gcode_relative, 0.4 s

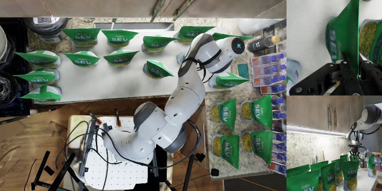R 495 -406 273, 12 4 -99, 96 25 12, 17. Camera 225 128 1520, 3 -17 -99, 0 -99 17

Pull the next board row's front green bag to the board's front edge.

G91 G1 X-0.3 Y-0.2 Z0.0 A0.0 B0.0 C0.0 S0.4
